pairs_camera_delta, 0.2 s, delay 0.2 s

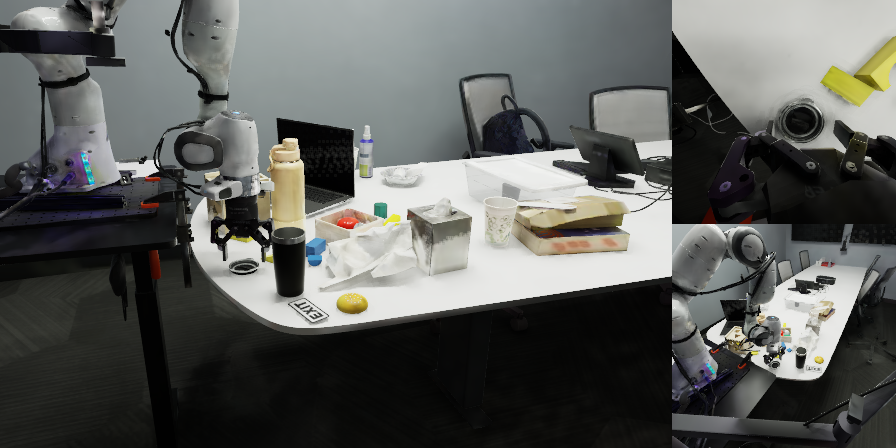R -215 87 1294, 0 94 35, 100 3 -7, 88. Camera 559, 0 -94 -35

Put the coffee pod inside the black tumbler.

position x=+19 y=-127 z=-33 rotation rx=+0.1 ry=-8.3 rz=-2.4 grip=-40
